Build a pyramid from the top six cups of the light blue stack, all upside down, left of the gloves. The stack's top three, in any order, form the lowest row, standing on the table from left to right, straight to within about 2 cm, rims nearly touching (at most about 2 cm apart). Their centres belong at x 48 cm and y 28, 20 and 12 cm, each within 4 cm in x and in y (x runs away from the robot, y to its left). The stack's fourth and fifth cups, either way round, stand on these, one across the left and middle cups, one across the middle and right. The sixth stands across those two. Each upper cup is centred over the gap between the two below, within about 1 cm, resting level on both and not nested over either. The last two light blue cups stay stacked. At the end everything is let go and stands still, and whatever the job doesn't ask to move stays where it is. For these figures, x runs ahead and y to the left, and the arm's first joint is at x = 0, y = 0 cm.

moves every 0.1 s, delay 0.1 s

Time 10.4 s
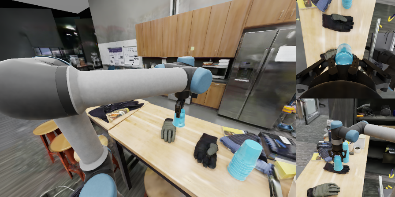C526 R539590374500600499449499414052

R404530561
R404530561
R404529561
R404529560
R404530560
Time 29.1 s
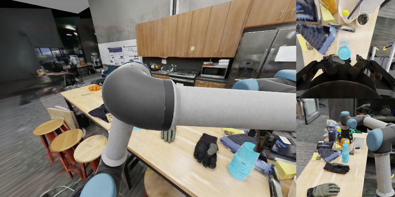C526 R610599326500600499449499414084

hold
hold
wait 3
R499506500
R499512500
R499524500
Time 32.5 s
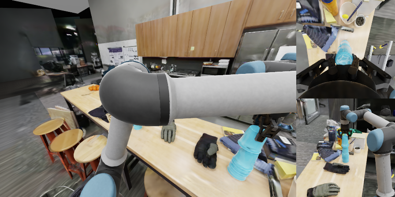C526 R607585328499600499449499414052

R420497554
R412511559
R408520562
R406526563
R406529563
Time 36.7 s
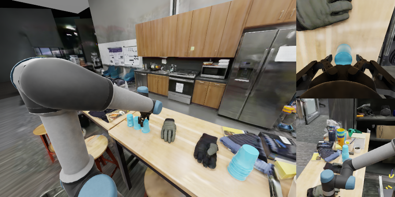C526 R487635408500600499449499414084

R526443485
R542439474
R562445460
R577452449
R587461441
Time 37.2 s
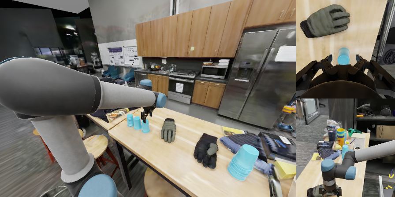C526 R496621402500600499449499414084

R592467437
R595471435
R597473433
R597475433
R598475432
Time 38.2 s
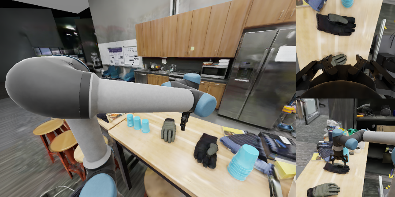C526 R553607365500600499449499414084

R598478431
R598479431
R598479431
R596482432
R594486433
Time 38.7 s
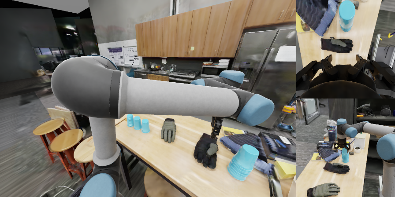C526 R582601345500600499449499414084

R583494440
R573501447
R553507461
R537512472
R522509483
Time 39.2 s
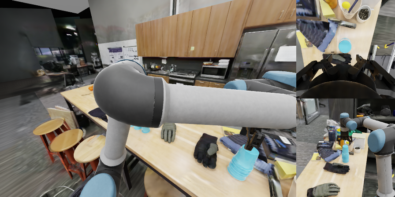C526 R606601329500600500449499414084

R513506490
R508502494
R505499496
R504497497
R503497498
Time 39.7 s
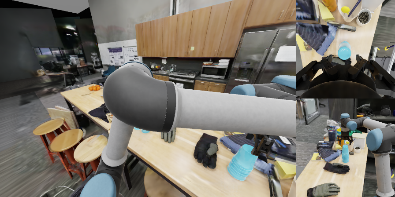C526 R610603327500600500449499414084

R502497499
R500498500
hold
hold
hold
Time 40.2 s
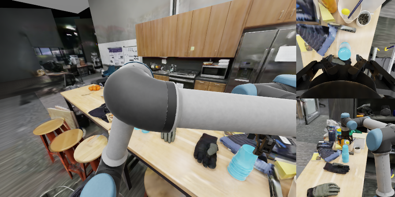C526 R611603326500600500449500414084

R498506500
R498512501
R498524501
R498534501
R499537501
R499536501
R499529501
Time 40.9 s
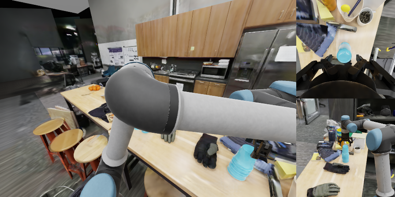C526 R610609326500600500449500414084

R499523501
R498515501500500501460
R498509501500500501460
R498506501500500501460
R499504501500500500460
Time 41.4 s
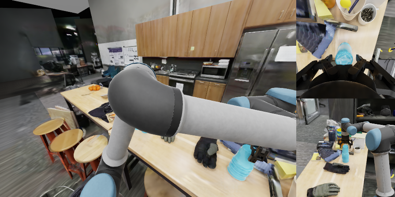C526 R610614326500600500449500414076

R499504501500500500460
R499504501500500500460
R498503501500500501460
R498503501500500501460
R498503501500500501460
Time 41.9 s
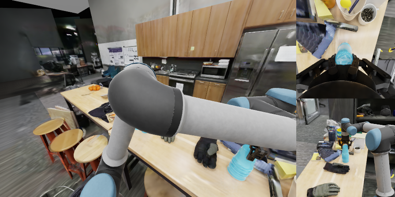C526 R611615326501600500449500414051

R498503501
R498496501
R498489501
R498468501
R499447501
R499427501
R499413501
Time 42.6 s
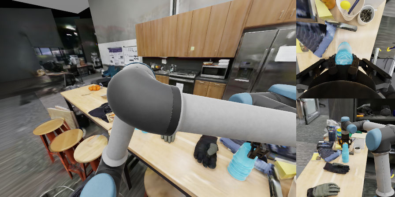C526 R610609326499600500449499414051

R489415508
R480421514
R458436528
R440450541
R423467552
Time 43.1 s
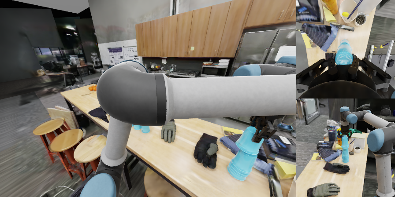C526 R606587329499600500449499414051

R411481559
R404493563
R401501565
R399505566
R399507567
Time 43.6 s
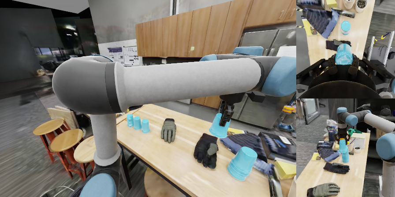C526 R580581346499600499449499414051

R399508567
R399509566
R398509566
R398509566
R398509566
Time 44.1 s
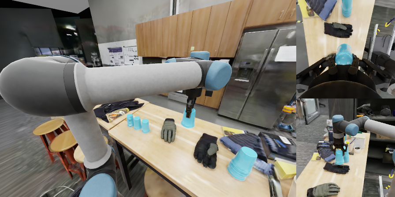C526 R550584367499600499449499414051

R398509566
R398509566
R398509565
R398509565
R398509565
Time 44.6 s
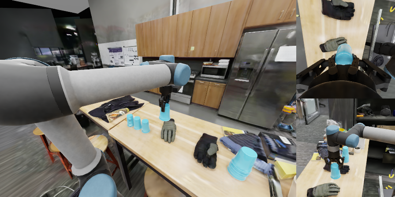C526 R519587387500600499449499414051

R399509565
R399510566
R399514566
R400517566
R406526562
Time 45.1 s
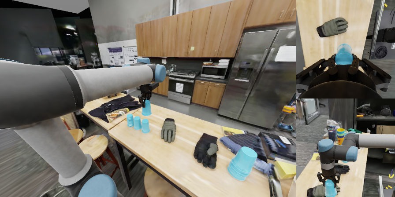C526 R489590406500600499449499414051

R412534558
R431543546
R448550534
R467547522
R480543512
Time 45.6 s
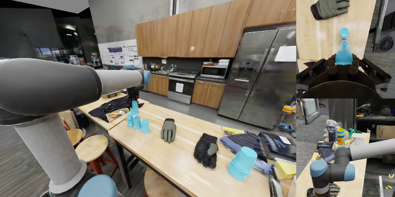C526 R465601422500600499449499414051

R489534506
R494525502
R497517501
R498510500
R499506500
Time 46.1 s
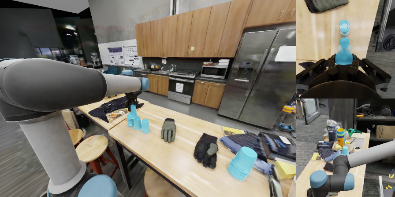C526 R462610424500600500449500414051

R499504500
R499503500
R499502499
R499502499
hold
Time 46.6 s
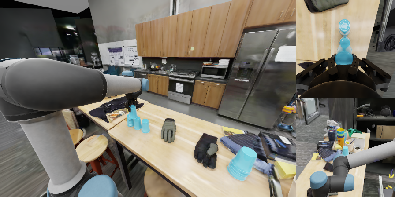C526 R462611424500600500449500414051

hold
R500500500500500500534
R500499500500500500534
R500498500500500500534
R500497500500500500534
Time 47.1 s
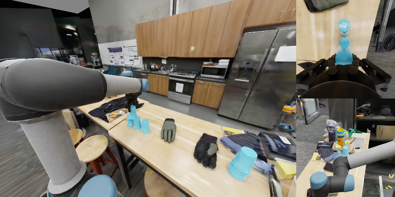C526 R461611424500600500449500414055

R500490500500500500525
R500483500500500500510
R504467498
R508453496
R525448485
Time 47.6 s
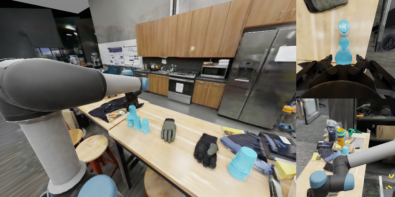C526 R461609423500600499449499414084

R541448474
R562459460
R577469449
R588481441
R594489436
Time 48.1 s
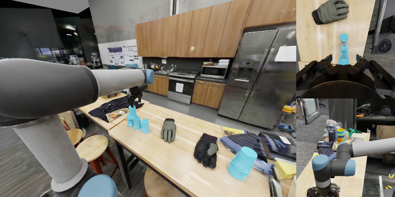C526 R475596415500600499449499414084

R596495433
R597499432
R597500431
R598501431
R598501431
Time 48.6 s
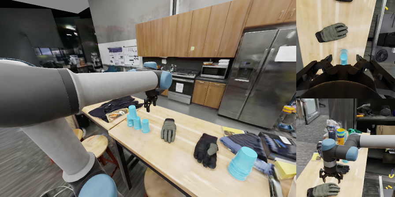C526 R504595396500600499449499414084

R598501431
R598501431
R598502431
R599502432
R600501432
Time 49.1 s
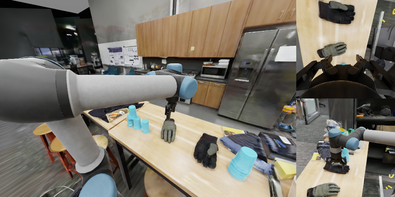C526 R534597376499600499449499414084

R601501432
R601501431
R601501431
R601501431
R601502431
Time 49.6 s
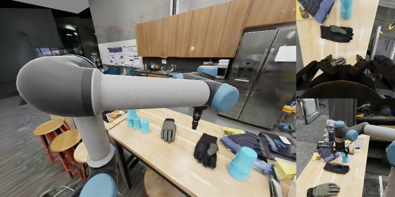C526 R564598357499600499449499414084

R601502431
R598505432
R596508433
R584514441
R573519449
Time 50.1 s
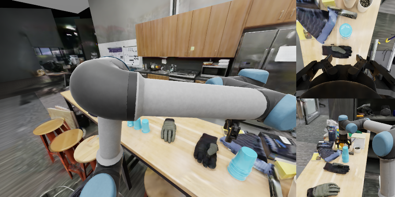C526 R594600338499600500449499414084

R553521462
R537521474
R523515484
R513509491
R508503494
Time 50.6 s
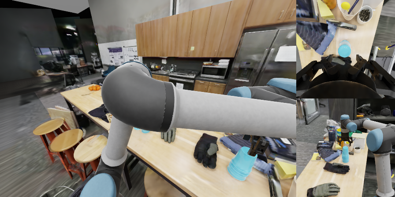C526 R608606327499600500449499414084

R505500496
R504498497
R503497498
R503497498
R502498499
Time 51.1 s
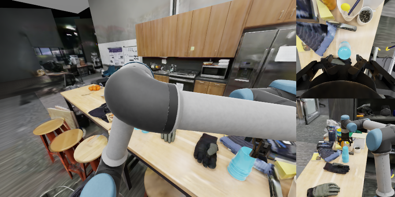C526 R610607327499600500449499414084

hold
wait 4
R499506500
R499512500
R499525500
R499535500
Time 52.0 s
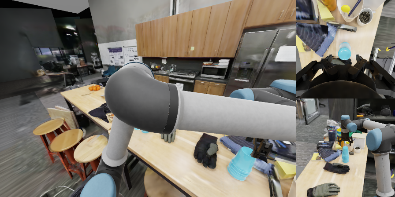C526 R610607326500600500449500414084

R499537500
R499536500
R498529500
R498522500
R498514500500500500460
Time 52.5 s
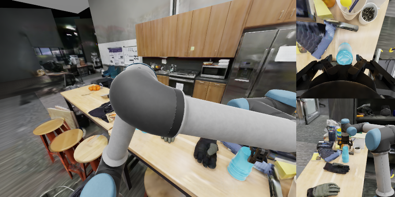C526 R611617326500600500449500414084

R498508500500500500460
R498505500500500501460
R498503500500500501460
R498502500500500501460
R498502500500500501460
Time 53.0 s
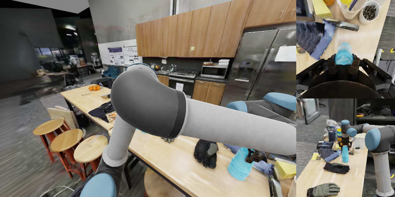C526 R611619326500600500449500414054

R498502500500500500460
R498502500500500500460
R499502500500500500460
hold
R498494500
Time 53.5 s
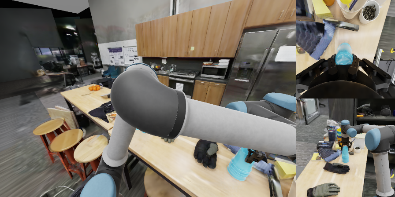C526 R611619326501600500449500414052

R498487500
R498467500
R499448500
R499427500
R499412501
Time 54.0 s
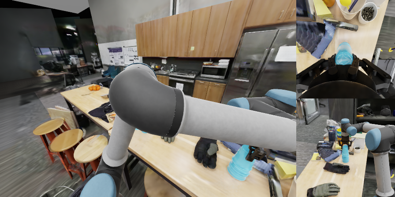C526 R610616326500600500449499414052

R491413506
R482417512
R462432526
R444445538
R427462550
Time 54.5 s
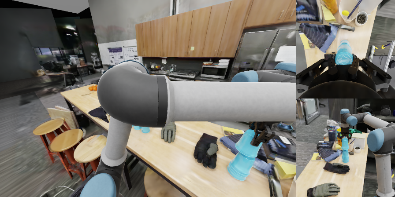C526 R606591329499600499449499414052

R415476558
R408488563
R404497565
R402501566
R401504566
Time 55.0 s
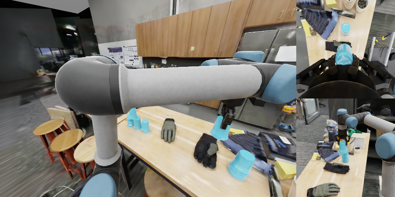C526 R582585346500600499449499414052

R400505566
R400506565
R400506565
R400506565
R401507565
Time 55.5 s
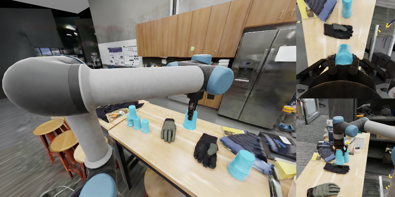C526 R552587365500600499449499414052

R401507565
R401507565
R400507565
R400507565
R400507565
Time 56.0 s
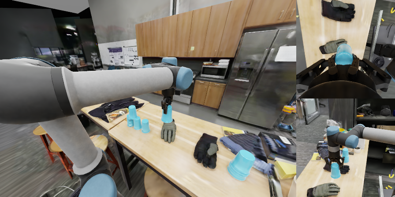C526 R523590385500600499449499414052

R401510565
R401514565
R408525560
R415534555
R434543542
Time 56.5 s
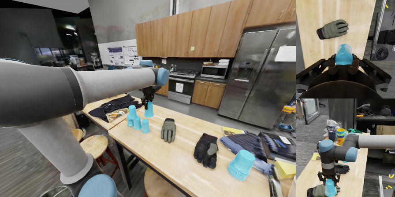C526 R494594404500600499449500414052

R451550531
R469547519
R482542511
R490532505
R495523502
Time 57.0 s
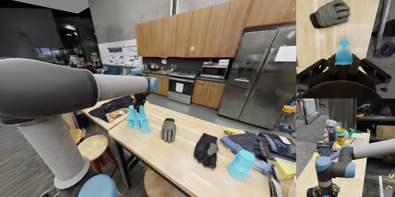C526 R480607413500600500449500414052

R497514501
R498508500
R498504500
R499502500
hold
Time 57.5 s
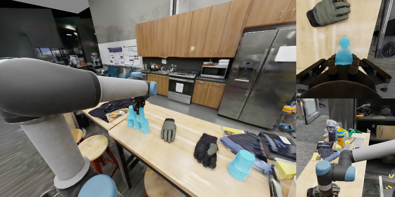C526 R479611414500600500449500414052

hold
hold
R499500500500500500533
R499500500500500501533
R499498499500500501533
R499497499500500501533
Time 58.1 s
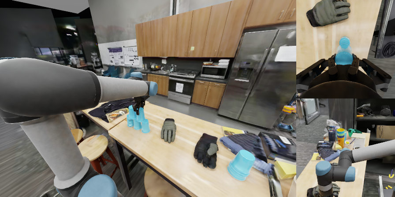C526 R479612414500600500449500414056

R500491499500500500525
R501484500500500500510
R505468498
R508455496
R524450486
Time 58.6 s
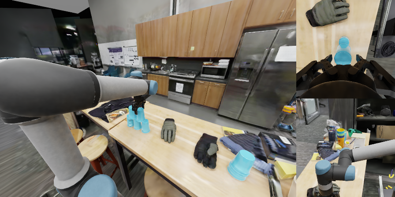C526 R478609413500600499449499414085

R538450476
R558461462
R573472451
R584483443
R591492438
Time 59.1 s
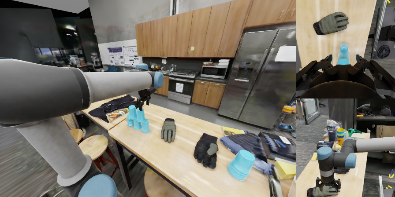C526 R489598407499600499449498414085

R594499435
R595502433
R595504433
R596505432
R596505432
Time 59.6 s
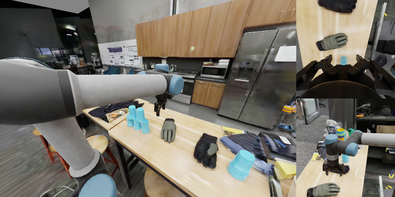C526 R520598387499600499449499414085

R596506432
R596507432
R597506433
R598506433
R598506433
